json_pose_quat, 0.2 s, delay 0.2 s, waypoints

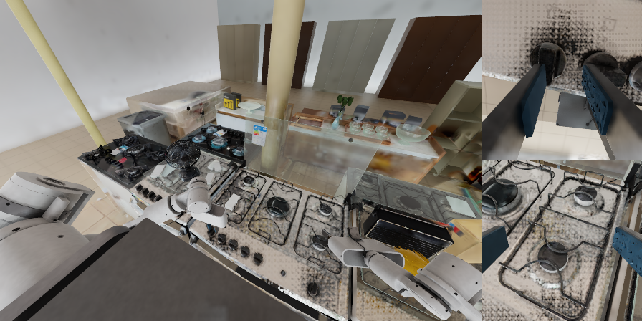R 515 -144 168, 70 32 -64, 41 -91 0, 94. L 346 337 63, 8 0 -100, 15 -99 1, 30. Base. Head 28 38. Camera 49 25 770, 70 38 -60, 48 -88 0
{"right": {"position": [0.515, -0.144, 0.168], "rotation": [0.090, -0.886, -0.189, -0.413], "gripper": 0.094}, "left": {"position": [0.346, 0.337, 0.063], "rotation": [0.004, 0.996, 0.075, 0.038], "gripper": 0.030}, "base": [0.000, 0.000, 0.000], "head": [0.488, 0.661]}

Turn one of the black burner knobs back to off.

{"right": {"position": [0.516, -0.144, 0.167], "rotation": [0.091, -0.886, -0.189, -0.414]}, "left": {"position": [0.345, 0.324, 0.063], "rotation": [0.005, 0.985, 0.170, 0.039], "gripper": 0.029}, "base": [0.000, 0.000, -0.001], "head": [0.486, 0.660]}
